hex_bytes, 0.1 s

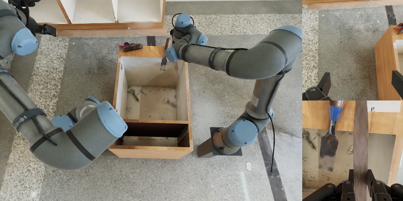R 172 981 733, 1 100 0, 100 -1 5, 21. L -470 642 602, 2 88 47, 100 -2 -2, 88. Camera 1065, 1 92 40, 100 -1 0

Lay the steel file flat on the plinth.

93285981E800800800FFD800800800800800800000
